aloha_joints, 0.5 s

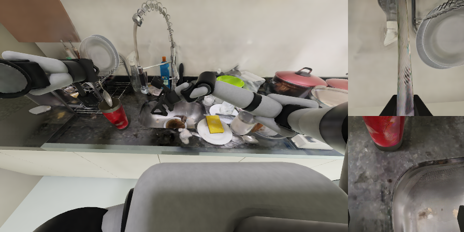R joints -46 32 -52 -126 47 47 -17, 427 145 153, 12 81 -57, 99 -15 0, 89. L joints -130 90 -122 -110 -77 -4 -12, 454 363 312, 95 7 -31, -8 100 0, 13. Torso joints 639. Base. Camera 64 58 461, 69 0 -72, -1 -100 0
[-2.265, 1.566, -2.121, -1.925, -1.345, -0.069, -0.203, 0.14, -0.805, 0.562, -0.899, -2.192, 0.818, 0.828, -0.291, 0.99, 0.639, 0.000, 0.000, 0.000]

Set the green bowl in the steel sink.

[-1.924, 1.618, -2.086, -2.013, -1.535, 0.207, -0.236, 0.00, -1.124, 0.879, -0.860, -2.194, 0.667, 0.872, -0.851, 0.83, 0.639, 0.000, 0.000, 0.000]
